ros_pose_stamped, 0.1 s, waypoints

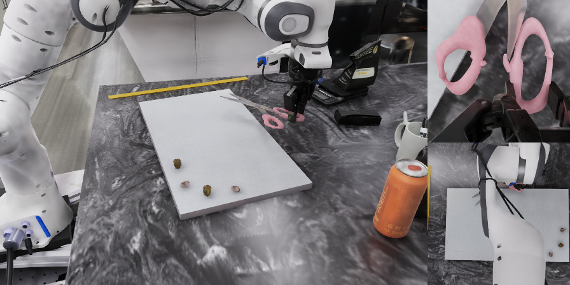R 705 -53 62, -2 2 -100, 87 50 0, 37. Camera 192 -803 553, 28 78 -55, 94 -34 0
pose: {position: {x: 0.7049, y: -0.0534, z: 0.0620}, orientation: {x: -0.499, y: -0.866, z: -0.005, w: 0.012}}
gripper: {position: 0.0373}

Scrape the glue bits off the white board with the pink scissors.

pose: {position: {x: 0.6470, y: -0.0364, z: 0.0723}, orientation: {x: -0.288, y: -0.958, z: -0.001, w: 0.002}}
gripper: {position: 0.0002}
